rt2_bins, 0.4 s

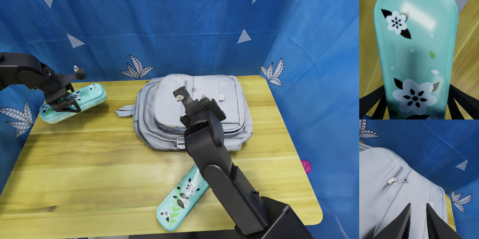R 504 -36 177, 94 -6 -35, 17 -79 58, 21. L 559 408 92, 9 -15 -99, -87 -50 0, 79. Base. Camera 217 24 558, 50 1 -87, 1 -100 -1

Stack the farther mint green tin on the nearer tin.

0 141 113 130 156 130 124 200 107 98 136 128 127 127 159 128 128 128
